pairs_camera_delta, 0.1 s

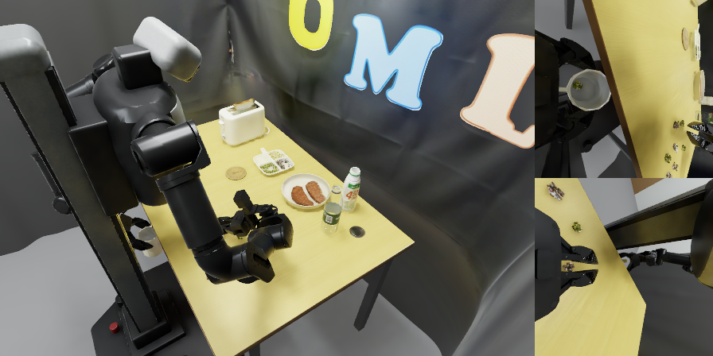R -210 182 1188, -87 18 45, 26 -63 74, 11. L -466 250 1323, 69 45 57, 21 63 -75, 80. Camera 962, 0 -76 -65

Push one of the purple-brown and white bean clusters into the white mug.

R: position x=+82 y=+30 z=-2 rotation rx=-2.0 ry=+6.9 rz=-3.6 grip=-1 | L: position x=+0 y=+0 z=+0 grip=-41
